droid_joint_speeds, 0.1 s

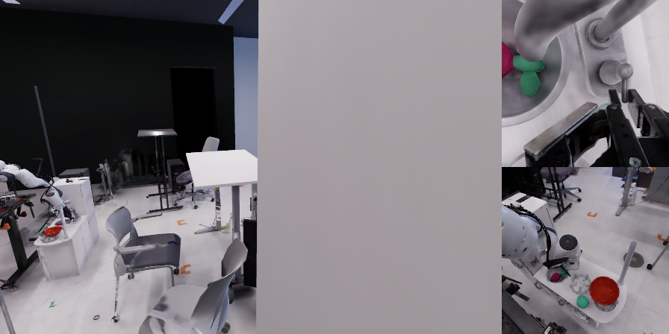R joints 2 91 11 -64 33 170 63, 693 129 69, 27 29 -92, 96 -13 24, 15. Camera 1980 -2633 1281, 22 94 -26, 97 -23 0

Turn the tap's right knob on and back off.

[-0.04, 0.02, 0.04, 0.02, -0.13, -0.01, -0.17, 0.86]
